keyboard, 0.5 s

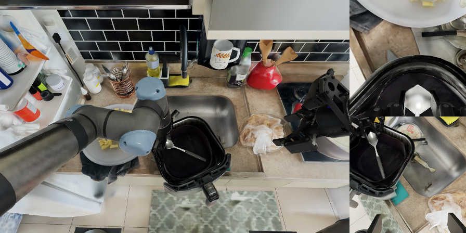R 288 443 232, -36 89 27, 60 0 80, 87. L -41 654 291, 9 100 -4, 36 1 93, 37. Camera 756, -1 84 53, 100 1 0

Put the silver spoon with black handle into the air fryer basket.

L> r1 w1 z13
